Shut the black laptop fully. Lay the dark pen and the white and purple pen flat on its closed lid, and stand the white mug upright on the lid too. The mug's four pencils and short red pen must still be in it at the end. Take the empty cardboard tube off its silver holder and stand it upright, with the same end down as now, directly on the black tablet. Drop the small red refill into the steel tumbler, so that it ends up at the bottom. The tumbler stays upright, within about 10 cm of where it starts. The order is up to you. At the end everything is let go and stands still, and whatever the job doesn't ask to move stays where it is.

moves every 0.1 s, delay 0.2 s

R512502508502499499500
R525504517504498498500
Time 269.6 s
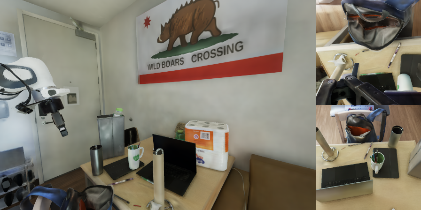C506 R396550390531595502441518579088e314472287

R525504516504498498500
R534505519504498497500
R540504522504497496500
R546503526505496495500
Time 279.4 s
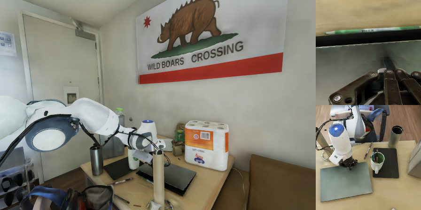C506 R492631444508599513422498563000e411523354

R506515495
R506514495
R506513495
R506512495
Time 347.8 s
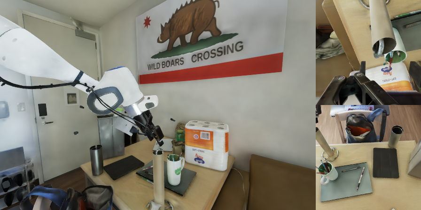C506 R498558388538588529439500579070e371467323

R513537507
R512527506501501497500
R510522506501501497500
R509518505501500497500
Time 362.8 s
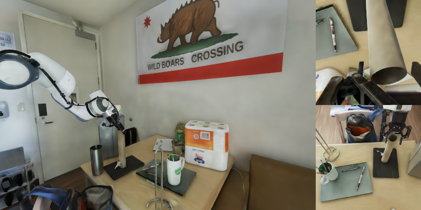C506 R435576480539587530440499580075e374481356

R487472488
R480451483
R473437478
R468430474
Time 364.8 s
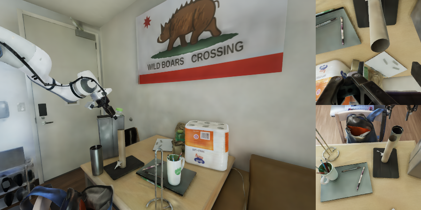C506 R424548471538588529440500580075e361469341

hold
hold
hold
hold
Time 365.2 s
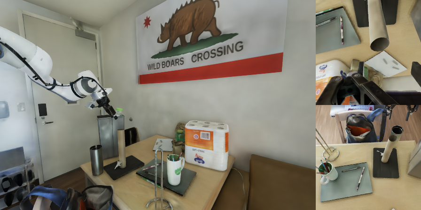C506 R424547471538588529440500580075e362469342

hold
hold
hold
hold
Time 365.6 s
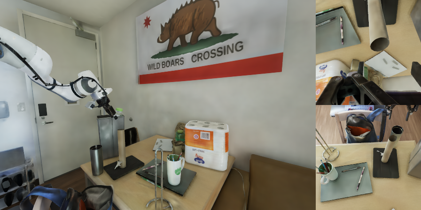C506 R424547471538588529440500580075e362469342

hold
hold
hold
hold
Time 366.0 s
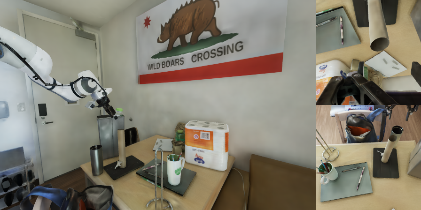C506 R424547471538588529440500580075e362469342

hold
hold
hold
hold
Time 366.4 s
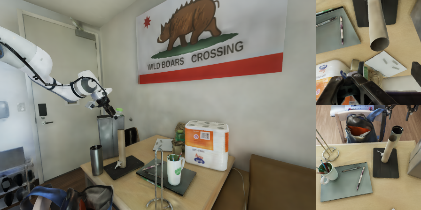C506 R424547471538588529440500580075e362469342

done
